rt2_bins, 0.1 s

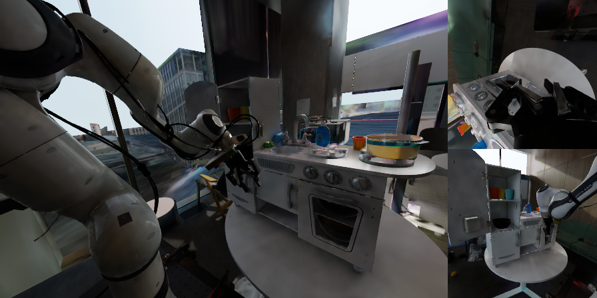R 393 -112 384, 8 -53 -84, -12 84 -54, 61. Camera -75 -370 681, 75 61 -24, 60 -79 -11

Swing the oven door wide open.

0 132 118 125 116 124 134 76
